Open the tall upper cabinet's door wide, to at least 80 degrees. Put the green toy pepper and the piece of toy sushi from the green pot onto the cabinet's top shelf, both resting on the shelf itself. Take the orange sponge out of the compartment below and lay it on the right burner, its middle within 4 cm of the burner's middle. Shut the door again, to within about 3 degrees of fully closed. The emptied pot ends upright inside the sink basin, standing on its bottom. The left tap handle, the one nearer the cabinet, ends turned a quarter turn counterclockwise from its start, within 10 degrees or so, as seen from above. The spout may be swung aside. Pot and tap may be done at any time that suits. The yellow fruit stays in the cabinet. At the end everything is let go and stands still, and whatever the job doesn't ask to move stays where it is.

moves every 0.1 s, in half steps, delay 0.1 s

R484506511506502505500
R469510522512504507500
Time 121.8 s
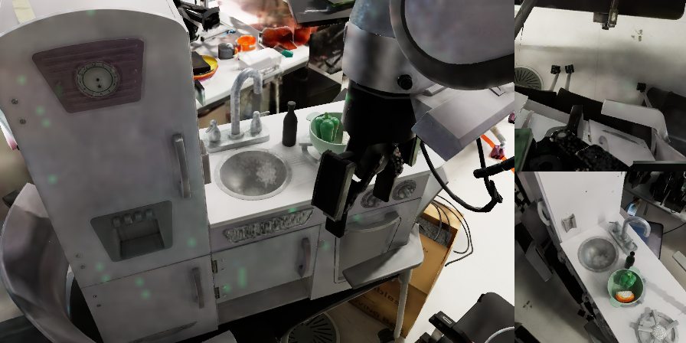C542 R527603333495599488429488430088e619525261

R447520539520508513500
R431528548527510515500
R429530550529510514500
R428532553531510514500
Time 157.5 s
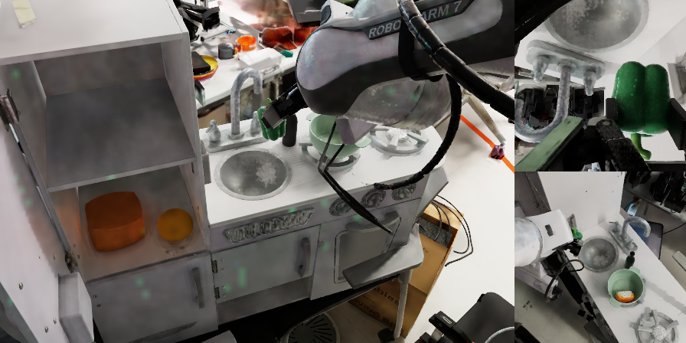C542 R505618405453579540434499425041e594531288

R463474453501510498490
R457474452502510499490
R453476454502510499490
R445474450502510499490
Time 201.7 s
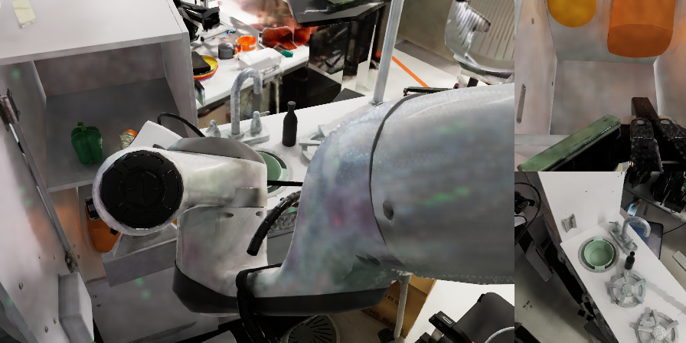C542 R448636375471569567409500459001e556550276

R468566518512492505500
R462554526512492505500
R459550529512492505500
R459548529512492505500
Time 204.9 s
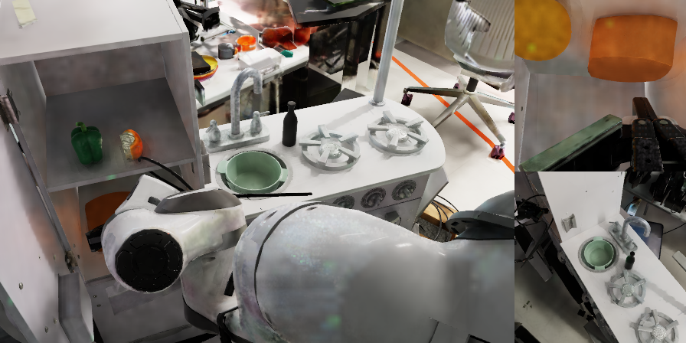C542 R438658383464561571411500455000e541574278

R458540561521496515500
R455542557520496513500
R444550558522494512500
R439550562524492512500
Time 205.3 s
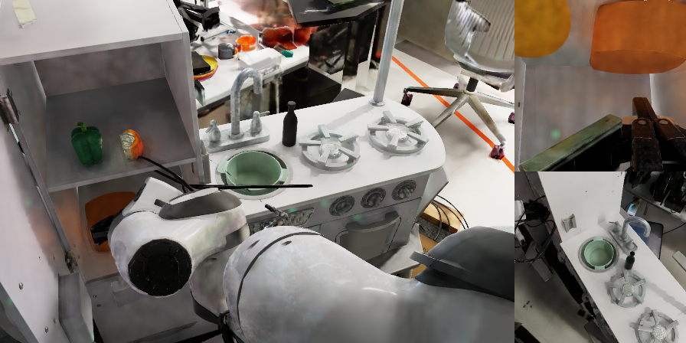C542 R436662391461553575411498455000e537584278

R444540556520492511500
R452536550515492508500
R459534544510494505500
R464524542508496506500
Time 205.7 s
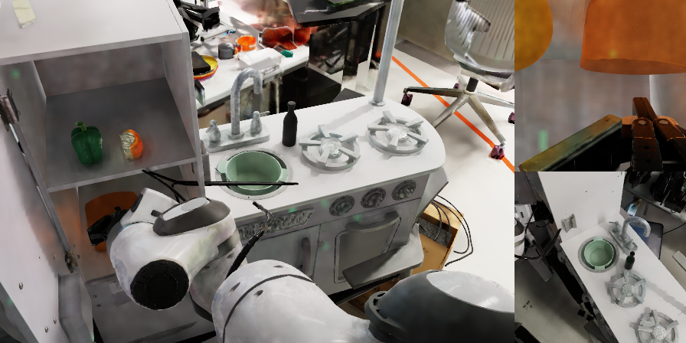C542 R431667398457545578412498453000e535599281

R471518542507496504500
R475516543507498504500
R479518542505500503500
R479520542505502503500
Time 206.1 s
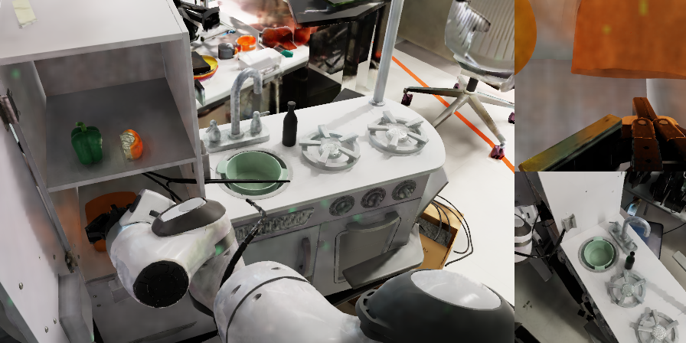C542 R427670402454542578413498451000e536606287

R483530541
R484540536
R488550529499502498500
R492558521
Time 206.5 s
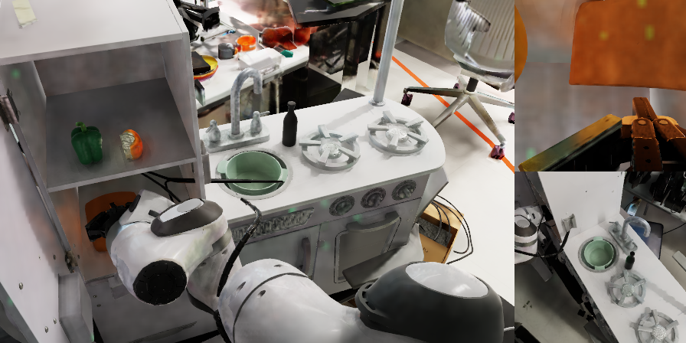C542 R425674406454541579413498451000e538612293

R494550516
R496544514497502497500e528534550
R501542510e523526541
R504540507496502495500
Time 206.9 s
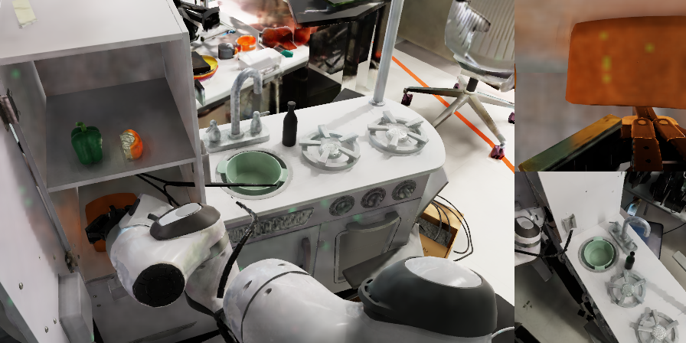C542 R424677408454540579413497451000e540616298

R510540499496502495500
R514540492496502495500
R519540480496504495500
R526540467494504493500
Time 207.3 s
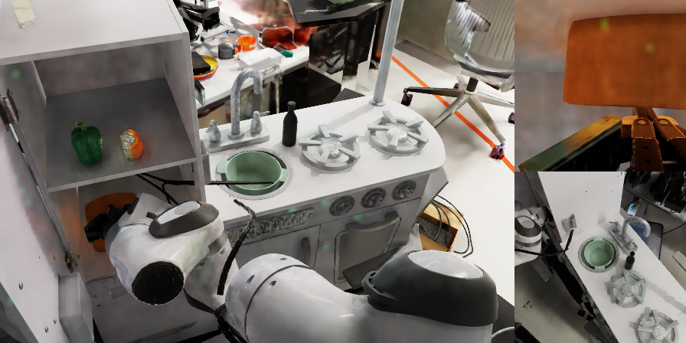C542 R423677408453540579413497450000e541616300

R531540457494506493500
R533540450494504493500
R532540455494504493500
R535534456493502492500
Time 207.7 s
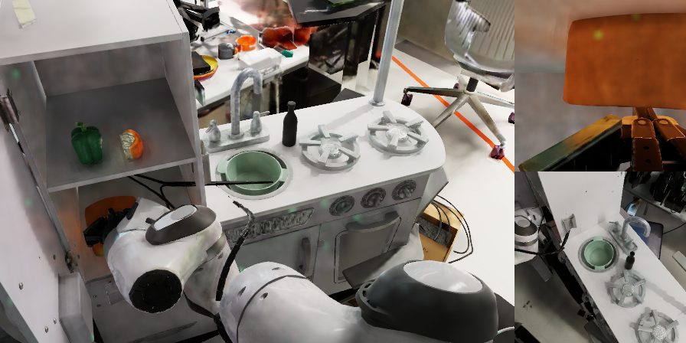C542 R424676405455540580412497452000e538614295

R536528458493502492500
R535522464492502494500
R535518469494502493500
R531518478494502493500
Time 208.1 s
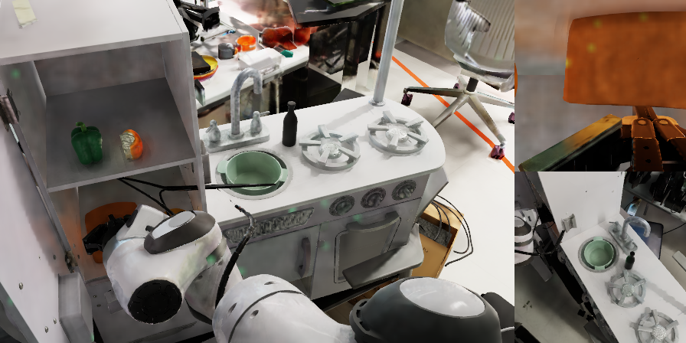C542 R425676400455541579412497452000e536612289

R529518485494502493500e495474483
R524518491494502495500
R523518493494502495500
R522518496494502495500
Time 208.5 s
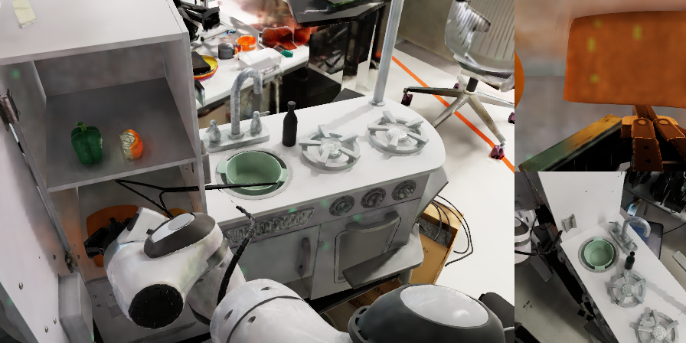C542 R426676399456541579412497452000e535610286

R522518496494502495500
R520518496494502495500
R516518497
R514518498
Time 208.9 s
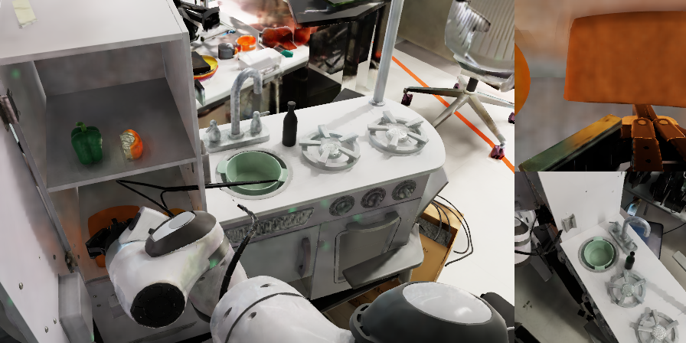C542 R427677398456542579412498452000e535609285

R512516498
R512516498
R512516498
R510506499499500498500
R507494502
R503476510502498499500
R498460515504498501500
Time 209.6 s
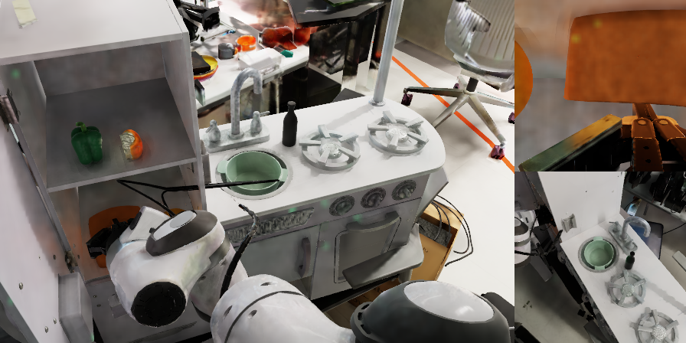C542 R428676398456543579412497452000e535608285

R490464536507498502500
R482470558507498502500
R477492563507498502500
R473510564506496500500
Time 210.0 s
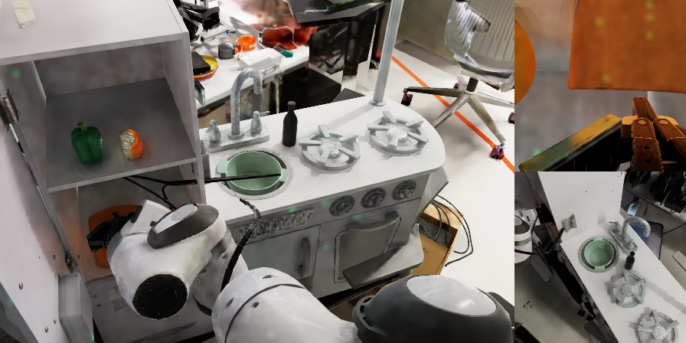C542 R428674401456542579412497452000e536608288

R475534549504498499500
R476550532501498498500
R476548518
R479540513503498497500
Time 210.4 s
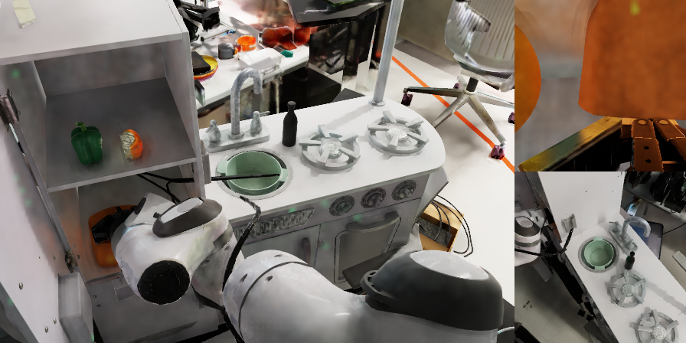C542 R427677407455543579412496452000e539612297

R483534507
R489534503
R496534493
R504534484499500496500
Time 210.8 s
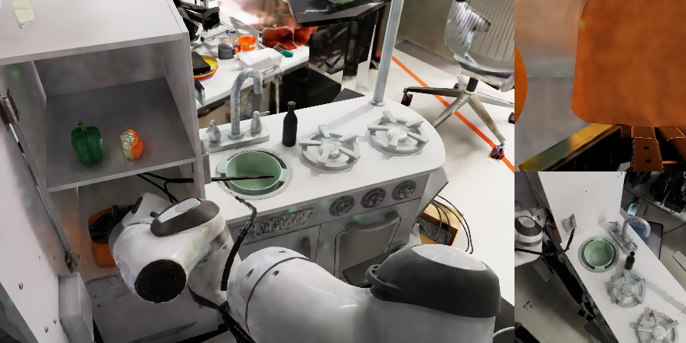C542 R425678409455542579413497451000e541615300

R511534467496500495500
R519534453496502495500
R526534440494502493500
R534534431494502493500e467458418
